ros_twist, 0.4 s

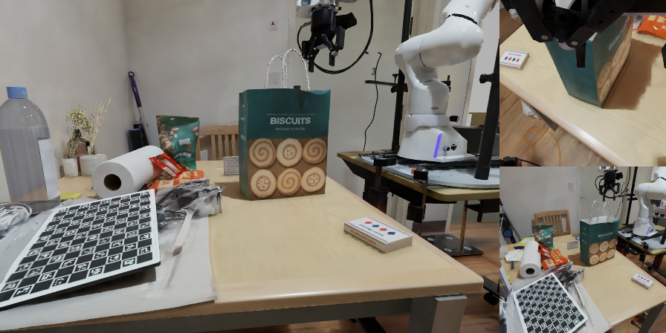R 346 -47 348, 9 22 -97, 54 -83 -14, 71. Camera 694 808 230, -14 -97 -21, -99 14 -1

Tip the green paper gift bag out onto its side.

twist: {linear: {x: 0.036, y: 0.066, z: -0.028}, angular: {x: 0.17, y: -0.12, z: 0.65}}
gripper: {position: 0.070}
